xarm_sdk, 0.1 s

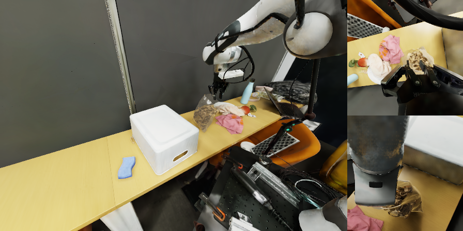R 548 -347 245, -13 -1 -99, 51 85 -8, 40. Camera 304 386 568, 54 -64 -55, -75 -66 2
arm.set_servo_cartesian([547.9, -346.6, 245.4, -175.7, -6.0, 148.5])
arm.set_gripper_position(390)

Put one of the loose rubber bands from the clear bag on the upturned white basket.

arm.set_servo_cartesian([549.4, -354.7, 206.2, -175.8, -5.2, 148.1])
arm.set_gripper_position(383)
